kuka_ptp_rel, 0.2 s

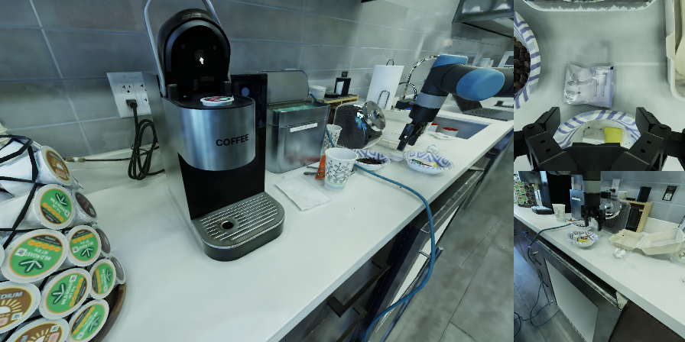R joints -215 -60 87 -122 -87 -36, 646 -271 64, 11 -1 -99, 2 -100 2, 85. Camera 364 613 353, 72 -50 -48, -57 -82 0

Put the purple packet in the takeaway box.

PTP_REL {A1 -0.14, A2 -0.17, A3 0.18, A4 0.08, A5 0.03, A6 -0.12}
GRIP(84.6)
